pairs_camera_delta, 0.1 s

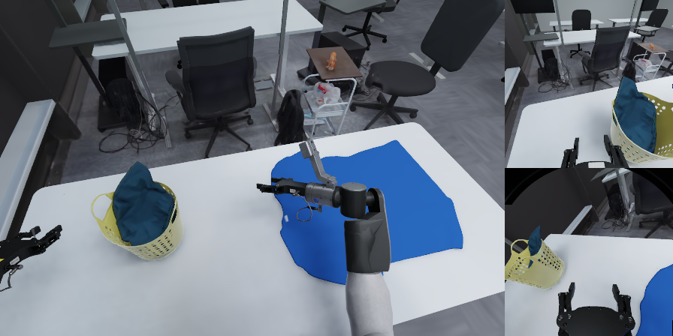R 49 48 753, -78 -10 61, 62 -19 76, 70. L -494 151 573, 1 -33 94, 100 0 -1, 47. Camera 794, 0 -61 -79

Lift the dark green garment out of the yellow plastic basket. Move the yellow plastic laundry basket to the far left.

R: position x=-68 y=-6 z=-18 rotation rx=+0.7 ry=-6.5 rz=-1.2 grip=-1 | L: position x=+23 y=-10 z=+7 rotation rx=+2.2 ry=-2.1 rz=-5.1 grip=-1
